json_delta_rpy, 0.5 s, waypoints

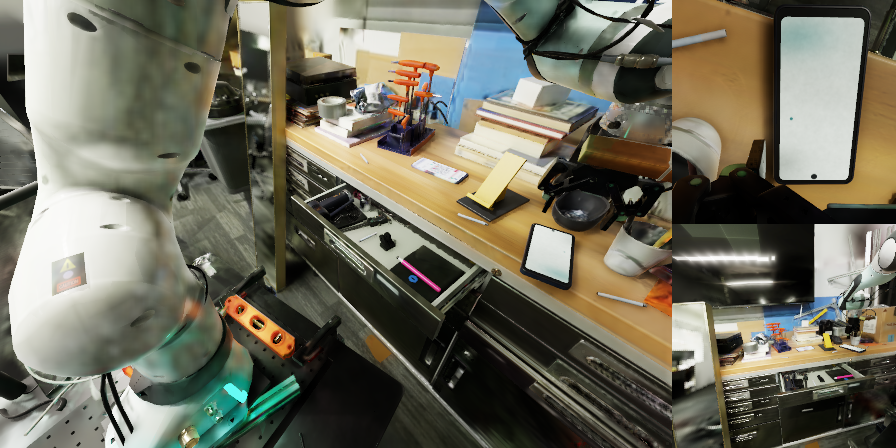R 565 -392 92, 0 2 -100, -6 100 2, 84. Camera -12 -297 429, 59 48 -65, 62 -79 -3

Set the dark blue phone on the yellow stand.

{"arm": {"position": {"x": -4.2, "y": -2.6, "z": -81.1}, "rotation": {"roll": 4.3, "pitch": 0.1, "yaw": -0.2}}}
